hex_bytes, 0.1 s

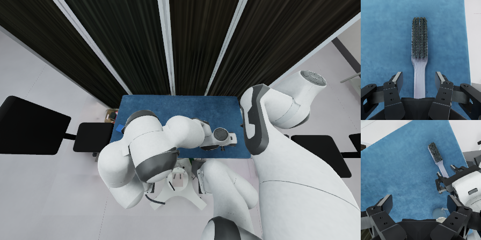R 378 553 213, -1 100 -1, -48 -1 -88, 85. L 332 813 113, 38 93 0, 0 0 -100, 51. Camera 884, 0 94 35, 100 0 0

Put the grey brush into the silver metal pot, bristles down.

8008008008008008000007FB7FC81880080080065E
